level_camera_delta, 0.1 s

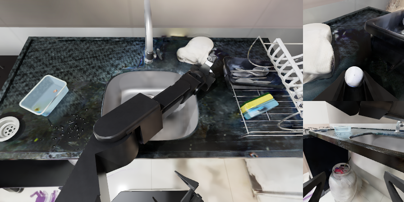R 55 561 -9, -71 -1 71, 71 0 71, 99. L 249 535 419, 64 42 65, 71 0 -70, 30. Camera 553, 1 89 46, 100 -1 0

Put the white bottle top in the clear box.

R500500500500500500501 L475458491501499500470
